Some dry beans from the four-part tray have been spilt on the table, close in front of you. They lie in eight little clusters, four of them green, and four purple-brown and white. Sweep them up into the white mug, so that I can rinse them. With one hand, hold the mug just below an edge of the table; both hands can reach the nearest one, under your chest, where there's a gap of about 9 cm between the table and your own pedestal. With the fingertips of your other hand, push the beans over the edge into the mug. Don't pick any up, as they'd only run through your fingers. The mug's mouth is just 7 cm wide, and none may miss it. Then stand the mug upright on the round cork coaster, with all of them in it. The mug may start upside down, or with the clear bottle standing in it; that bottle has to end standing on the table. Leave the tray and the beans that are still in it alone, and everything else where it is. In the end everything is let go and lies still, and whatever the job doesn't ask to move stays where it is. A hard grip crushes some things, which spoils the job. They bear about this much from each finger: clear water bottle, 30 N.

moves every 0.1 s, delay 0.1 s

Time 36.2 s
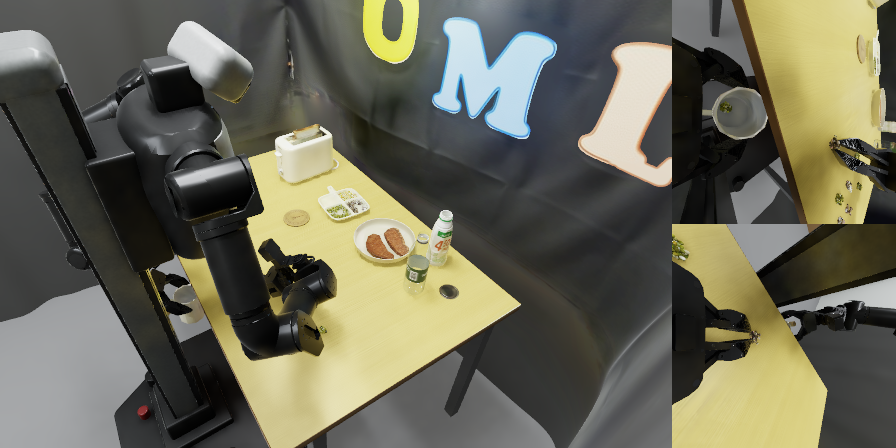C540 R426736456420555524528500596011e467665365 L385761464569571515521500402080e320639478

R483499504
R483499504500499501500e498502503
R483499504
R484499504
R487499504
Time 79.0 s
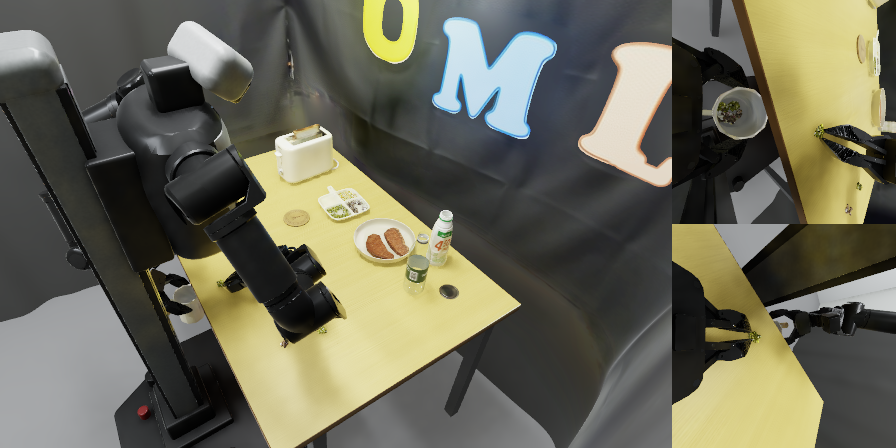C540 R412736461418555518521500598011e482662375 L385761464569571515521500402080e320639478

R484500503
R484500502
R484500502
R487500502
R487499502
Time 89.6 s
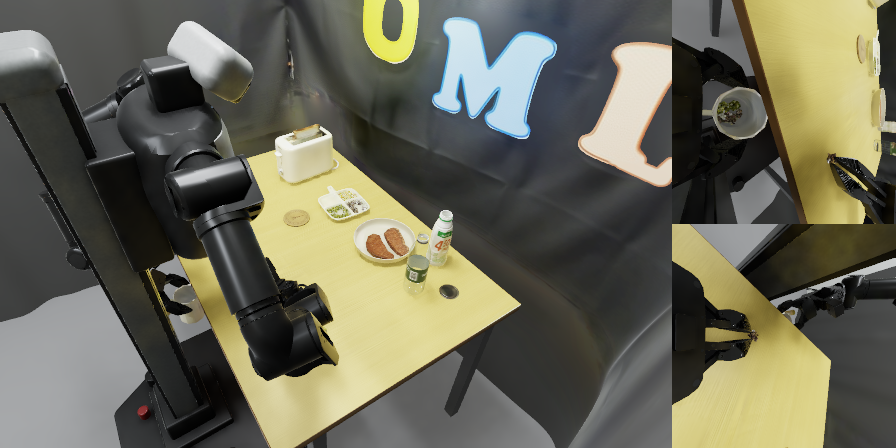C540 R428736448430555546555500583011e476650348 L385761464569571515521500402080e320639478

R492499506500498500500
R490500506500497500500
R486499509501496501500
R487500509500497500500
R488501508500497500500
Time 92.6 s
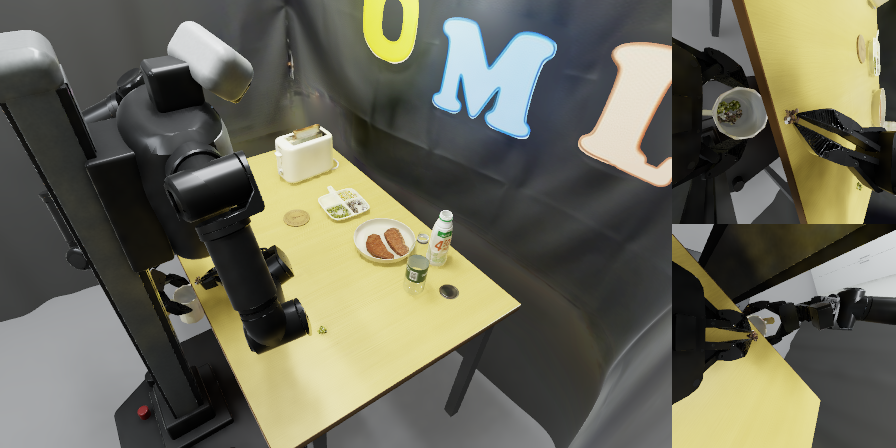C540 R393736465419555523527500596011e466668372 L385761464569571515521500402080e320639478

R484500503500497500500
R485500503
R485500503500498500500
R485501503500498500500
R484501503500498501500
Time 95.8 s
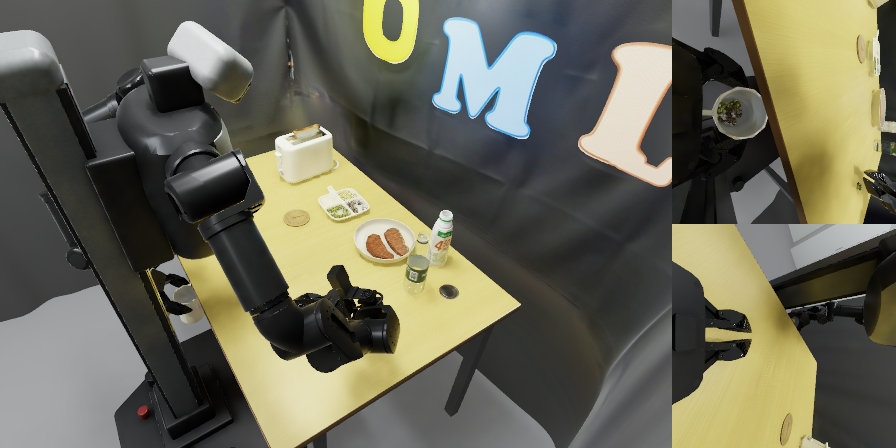C540 R476729432421544542548502588011e484653359 L385761464569571515521500402080e320639478

R563504454496509491500e508492497
R551501460498508493500e507494498
R537499469498506495500e505496500
R522500481498504497500e503497499
R509499493e501498499
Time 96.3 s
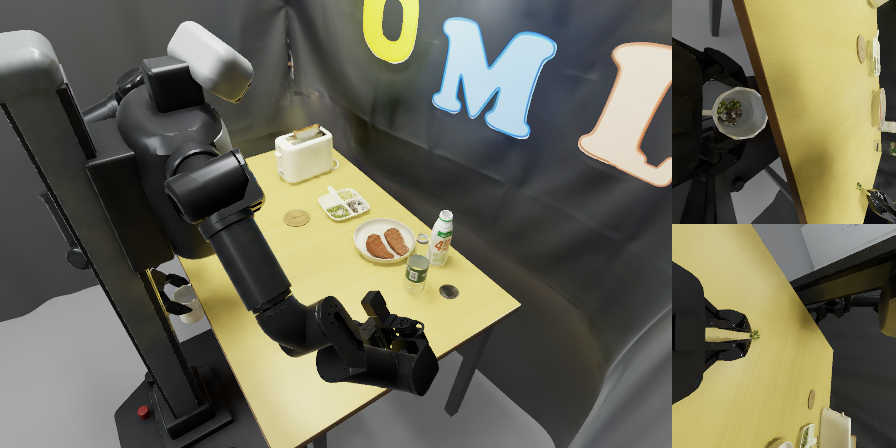C540 R498730414431554549558500582011e486651358 L385761464569571515521500402080e320639478

R503500498
hold
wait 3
R497504501
R494509504
R491511505
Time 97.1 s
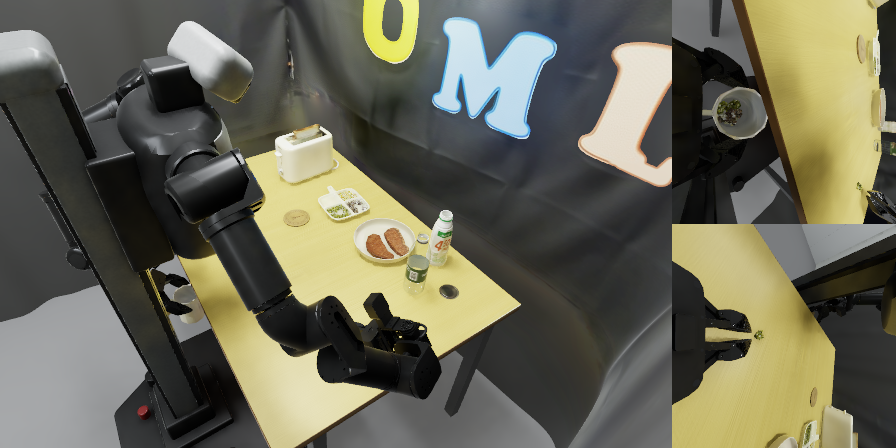C540 R498732414432554549558500581011e486651359 L385761464569571515521500402080e320639478

R490512505
R491511504
R489507506e501498498
R487502507500499500500e502493492
R486500505
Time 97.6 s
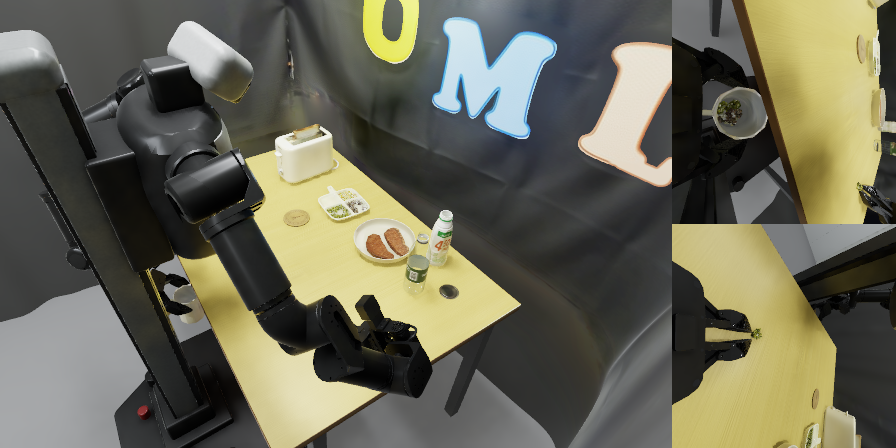C540 R493736418432554549558500581011e486652360 L385761464569571515521500402080e320639478

R486500507
R485500507500498500500
R485500507
R486500507
R488500504
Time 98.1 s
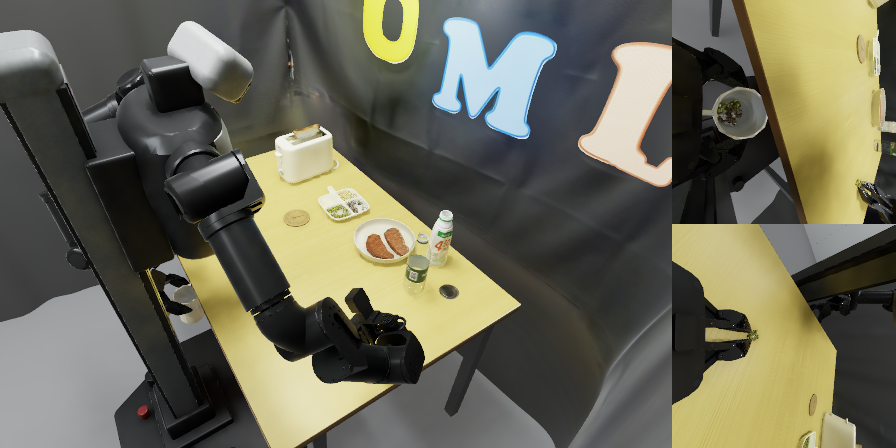C540 R487736422431555548557499582011e485650356 L385761464569571515521500402080e320639478

R488500504500498501500
R487500505
R485500508
R485500507500498500500
R485500506
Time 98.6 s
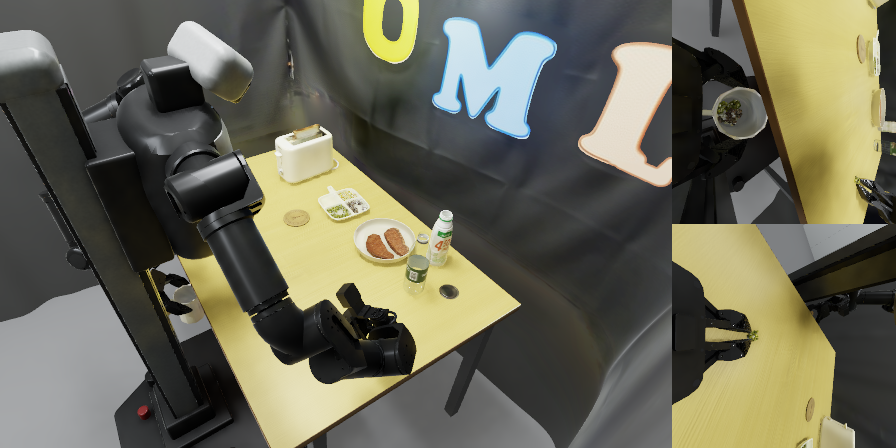C540 R482736426430554546555499584011e484649354 L385761464569571515521500402080e320639478

R486500507500498500500
R485500506
R488500505
R487500504499498501500
R486501505
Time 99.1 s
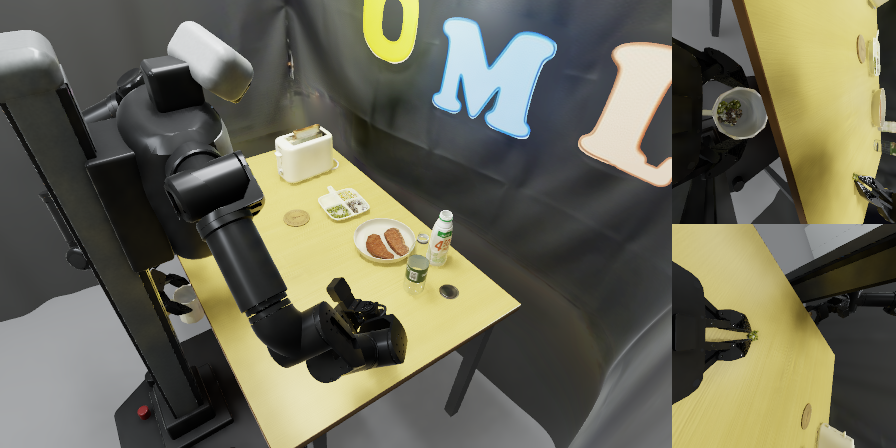C540 R476736429429555545553500585011e483649353 L385761464569571515521500402080e320639478

R485500507
R485500507500498500500
R485500506
R485500507
R484500506500498501500
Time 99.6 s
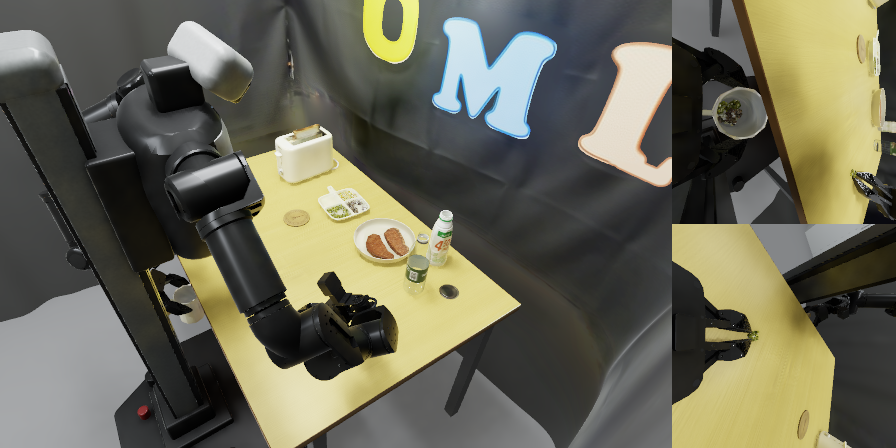C540 R470736433428555543551499586011e482649353 L385761464569571515521500402080e320639478

R488500504
R487500506
R486500507500499500500
R484499507500498500500
R484499507
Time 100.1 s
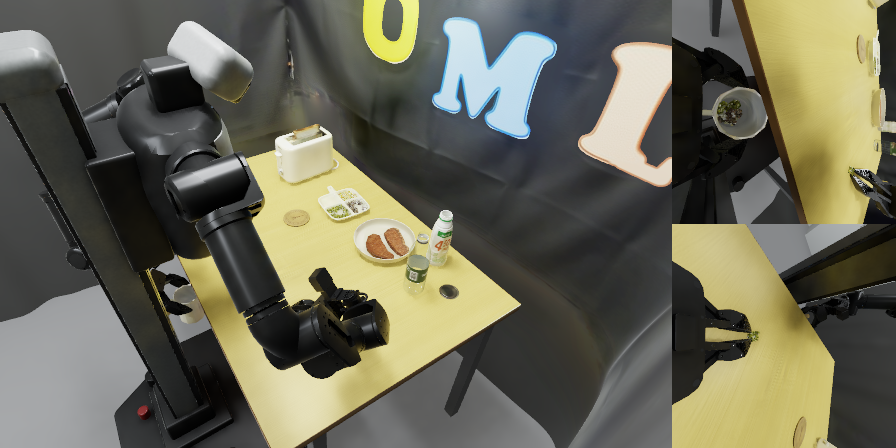C540 R464736436427555541549500587011e481650353 L385761464569571515521500402080e320639478

R484499507501498501500
R483500507
R484500507500498501500
R487499506
R487499506
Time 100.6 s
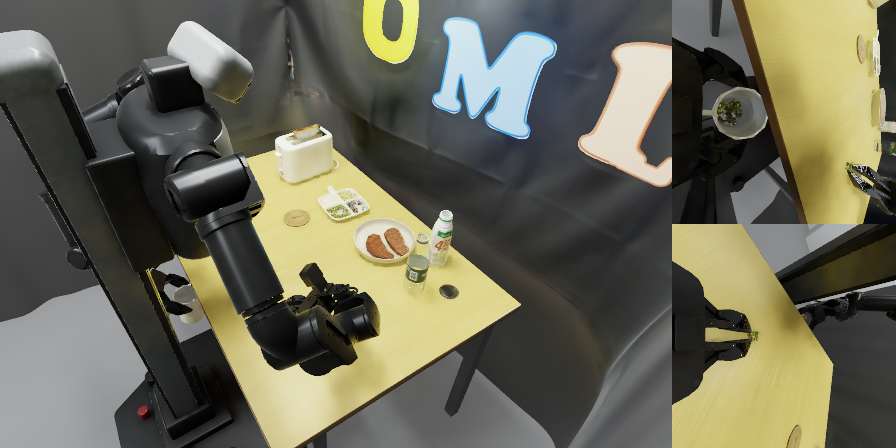C540 R458736440426554539547500588011e480651353 L385761464569571515521500402080e320639478

R485500506500498500500
R483500506
R483499507
R484499506500498501500
R483499506
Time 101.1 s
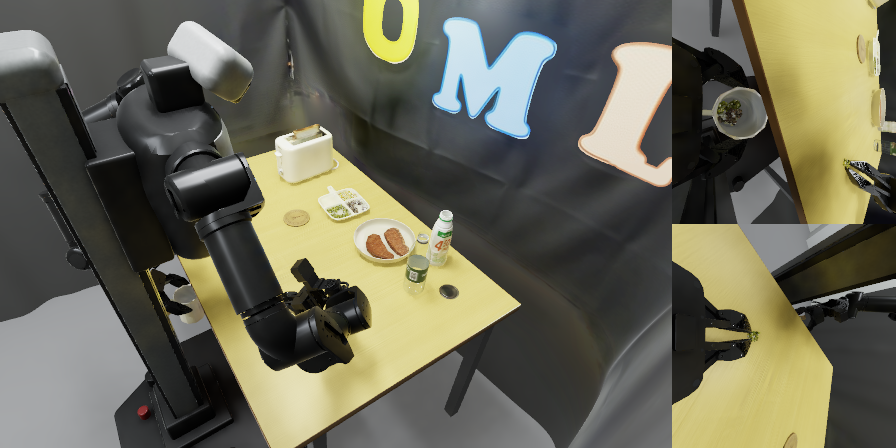C540 R451736443425555538545500589011e479652354 L385761464569571515521500402080e320639478

R484499507
R487499506501499500500
R486499505
R485500506500498500500
R483499506
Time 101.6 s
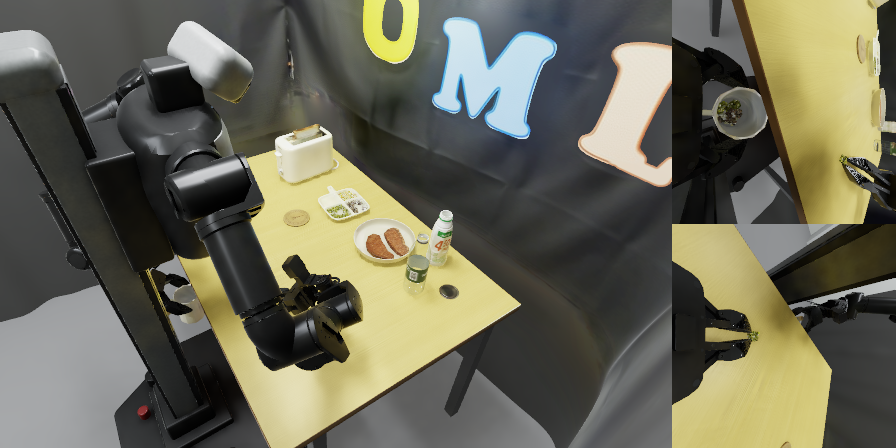C540 R445736446425555536543499590011e478654354 L385761464569571515521500402080e320639478

R483499506500498501500
R484499506
R483499506500498501500
R483499506
R486499505
